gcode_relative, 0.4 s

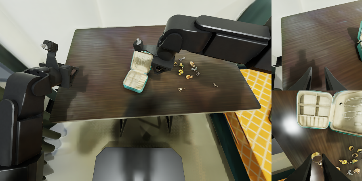R 523 -56 122, 7 11 -99, 96 -27 4, 19. L 518 266 126, 79 -21 -57, -26 -97 0, 24. Base. Camera 218 26 486, 50 0 -86, 1 -100 0

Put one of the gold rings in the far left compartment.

T1 G91 G1 X-1.6 Y52.6 Z-24.2 A-3.4 B0.4 C-1.8 S8.2
T2 G91 G1 X0.0 Y0.0 Z0.0 A0.0 B0.0 C0.0 S24.3
